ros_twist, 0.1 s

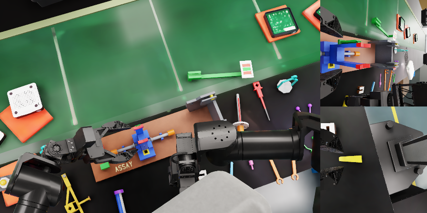R 203 -56 28, -26 7 -96, 27 96 0, 28. L 376 49 115, -1 -87 -50, -100 0 2, 68. Camera 153 38 1142, 28 -9 -96, -32 -95 0

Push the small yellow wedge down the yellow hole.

right_twist: {linear: {x: -0.005, y: 0.001, z: -0.017}, angular: {x: 0.00, y: 0.00, z: 0.00}}
right_gripper: {position: 0.028}
left_twist: {linear: {x: 0.000, y: 0.000, z: 0.000}, angular: {x: 0.00, y: 0.00, z: 0.00}}
left_gripper: {position: 0.068}
